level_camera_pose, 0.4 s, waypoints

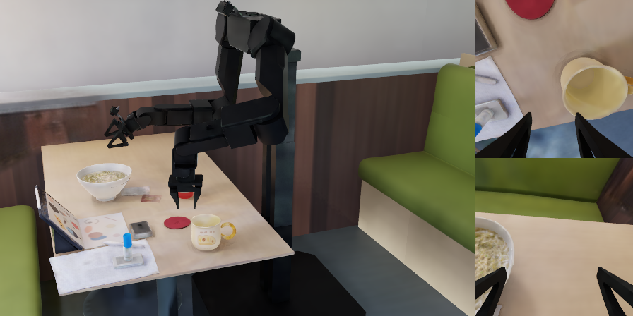R -509 702 2132, -84 52 -18, -30 -16 94, 99. L -158 738 1594, -1 100 5, 100 1 3, 47. Base. Camera 879, 0 34 94, 100 0 0
R373675783416552482470484594099 L461684649499600505600501503047 B500500500

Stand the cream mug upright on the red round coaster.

L464685650499599512600500505047
